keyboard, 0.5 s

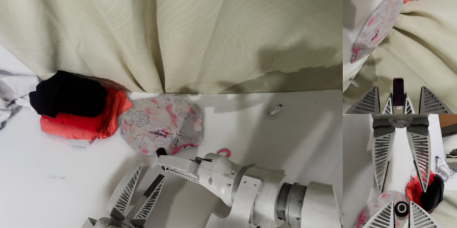R 1 478 62, -69 66 30, -58 -75 30, 23. L -39 498 42, 47 -2 88, -58 -76 29, 69. Camera 629, 2 94 35, 100 -2 0

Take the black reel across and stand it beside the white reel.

R> d2 w3 x11 L> s1
